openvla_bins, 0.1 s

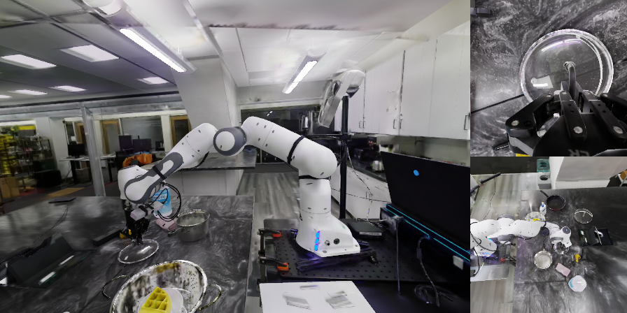R -438 385 881, 6 99 15, -47 16 -87, 9. Camera 540, -5 -99 -15

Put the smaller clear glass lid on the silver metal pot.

128 120 127 128 128 128 1
